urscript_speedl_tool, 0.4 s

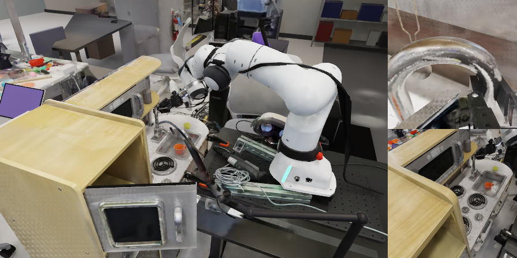R -217 721 1247, -90 42 -12, -13 1 99, 20. Camera 857, 0 56 83, 100 0 0

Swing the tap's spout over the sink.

speedl(in_tool([-0.045, -0.070, -0.099, 0.00, 0.00, 0.00]), a=5)
rq_move(255)
